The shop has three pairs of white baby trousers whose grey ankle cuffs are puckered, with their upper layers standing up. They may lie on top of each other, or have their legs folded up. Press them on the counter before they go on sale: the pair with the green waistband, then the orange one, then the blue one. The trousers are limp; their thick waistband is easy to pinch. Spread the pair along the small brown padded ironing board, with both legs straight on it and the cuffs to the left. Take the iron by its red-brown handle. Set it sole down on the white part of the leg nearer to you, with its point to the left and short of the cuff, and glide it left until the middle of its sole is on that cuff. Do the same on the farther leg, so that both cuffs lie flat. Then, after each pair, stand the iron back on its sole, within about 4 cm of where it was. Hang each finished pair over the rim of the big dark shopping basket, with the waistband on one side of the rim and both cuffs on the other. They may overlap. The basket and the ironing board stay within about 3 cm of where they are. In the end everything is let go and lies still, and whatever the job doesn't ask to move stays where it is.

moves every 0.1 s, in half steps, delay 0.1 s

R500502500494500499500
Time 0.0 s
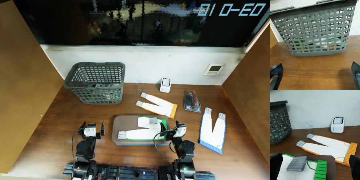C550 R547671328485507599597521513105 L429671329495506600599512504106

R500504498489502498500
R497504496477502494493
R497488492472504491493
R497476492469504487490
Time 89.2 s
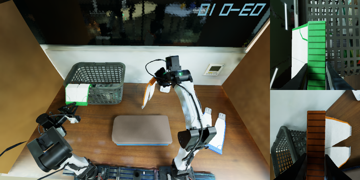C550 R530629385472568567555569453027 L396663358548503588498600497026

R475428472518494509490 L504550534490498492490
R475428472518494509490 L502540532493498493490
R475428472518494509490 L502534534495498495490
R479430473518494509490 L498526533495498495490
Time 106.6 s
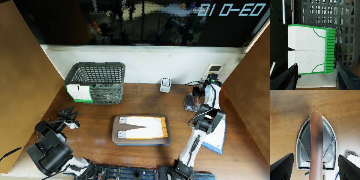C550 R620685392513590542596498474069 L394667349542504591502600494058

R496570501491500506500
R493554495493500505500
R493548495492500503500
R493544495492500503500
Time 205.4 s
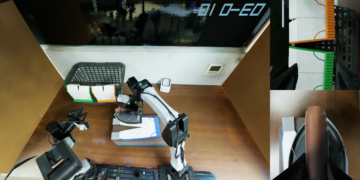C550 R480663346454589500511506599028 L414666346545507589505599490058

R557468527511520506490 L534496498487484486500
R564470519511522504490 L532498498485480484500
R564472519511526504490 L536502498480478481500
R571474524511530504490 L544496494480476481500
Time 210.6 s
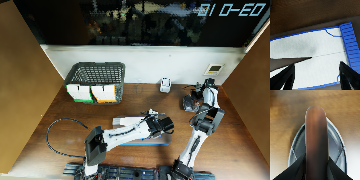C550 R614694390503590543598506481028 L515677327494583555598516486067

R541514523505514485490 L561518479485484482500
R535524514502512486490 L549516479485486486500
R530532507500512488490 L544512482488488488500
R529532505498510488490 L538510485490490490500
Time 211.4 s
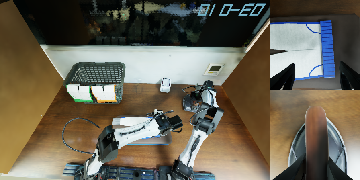C550 R617700394506588547598505479029 L527679324499589545600502498067

R529520503498510486490 L525508490495496497500
R527522503498510488490 L521508490
R527522501496510489490 L517508491
R526520498496510489490 L513508492
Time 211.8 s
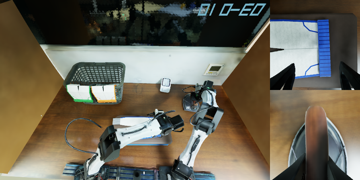C550 R617700394506587548598505479029 L528680324500590544600500500067

R526520500496510489490 L513506492
R526520498494510489490 L511506492
R524520498494510489490 L511506492
R524518498494510489490 L509506494
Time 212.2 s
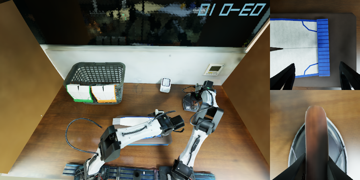C550 R617700394507587549598504479029 L529680324500590544600500500067

R522518496494510491490 L506504497
R515516493495508493490
R511514494493504495490
R507514493493502495490
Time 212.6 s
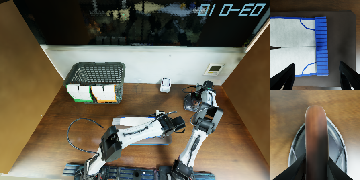C550 R619700395510587549597503476029 L530681323500590543600500500067

R507512495495502495490
R507512495495502495490
R507512493495502497490
R507512495495502497490
R505512495495502497490
R505512495495502497490
R505512495495502497490
R505512495495500497490
R505512495
R505510495
R505510495
R505510495
R505510495
R503510495
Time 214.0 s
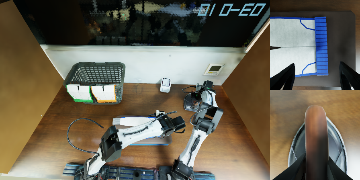C550 R619700395511587549597502475028 L530681323500590543600500500067

R503510495
R503510495
R503508495
R503508495
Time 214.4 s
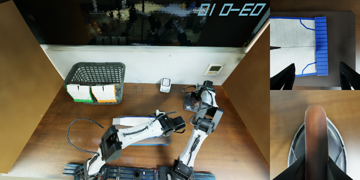C550 R619700395511587548597501475029 L530681323500590543600500500067

R503508495
R504508497
R502508498
R502508498
R501508496
R501508496
R499508496
R500508498
R500506498
R500506498
R502506498
R500506498
R500506498 L504520510
R500506498 L507540517500498500500
R500506498 L506554521
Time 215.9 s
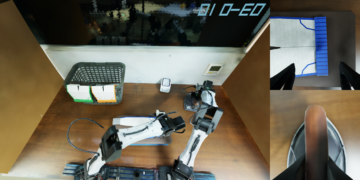C550 R619700395512587548597500476029 L532682324501590544600498500067

R500506498 L498560521497496505500
R500506498 L491556520497496507500
R500506498 L489540516499496504500
R500506498 L488534514
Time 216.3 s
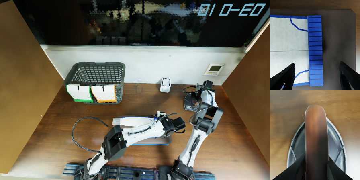C550 R620700395512587548597500476029 L533688325501590544600499501067

R500506498 L488532514
R500506498 L489534516499498504500
R500506498 L486536515497498507500
R500506498 L486534515497498507500
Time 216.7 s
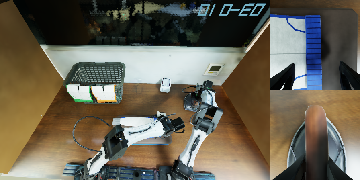C550 R620700395512587548597500476029 L534691327501590544600498502067

R500506498 L488532514497498507500
R500504498 L488530514
R500506498 L490522512
R500506498 L490516510
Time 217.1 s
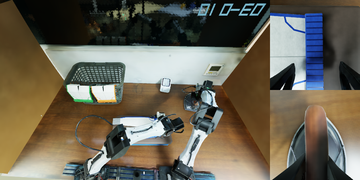C550 R620700395512587548597500476029 L534694327499590543600500502067

R500506498 L489512508
R500506498 L489512508
R500506498 L489512508
R500506498 L489512508
R500506498 L489512506
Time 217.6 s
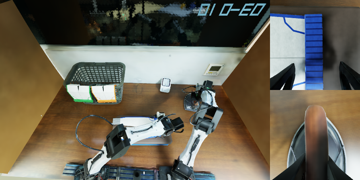C550 R620700395512587548597500476029 L534694328499590543600499503067

R500506498 L492508503
R500506498 L496504501
R500506498 L498504500
R500506498 L498504498
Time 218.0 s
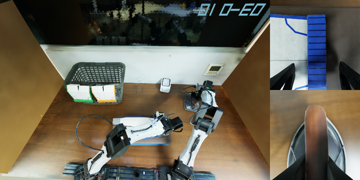C550 R620700395512587548597500476029 L533695329498590543600501503067

R500506498 L498504500
R500506498 L498502500
R500506498 L498504498
R500504498 L498504498
R500506498
R500504498 L498502500
R500506498 L498502498
R500506498
R500506498 L498502500500500500460
R500506498 L498502500500500500460
R500504498 L501502496498500498460
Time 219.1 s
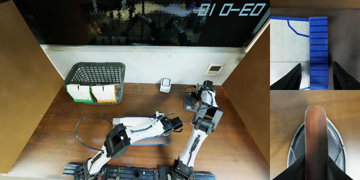C550 R620700395512587548597500476029 L532695330498589545600501503038

R500506498 L501504492496500499472
R500506498 L501504492496500501475
R500506498 L501504492496500501475
R500506498 L501504494498500498475
R500506498 L507498495
R500506498 L511494492
R500506498 L529492491498504500490
R500506498 L547488492498506498490
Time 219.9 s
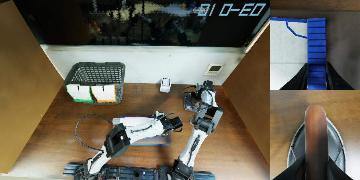C550 R620700395512587548597500476029 L532695330497590544600501503027

R500506498 L556490492499506496490
R500506498 L557492490501508494490
R500506498 L545490490503506493533
R500506498 L533490490503506493533
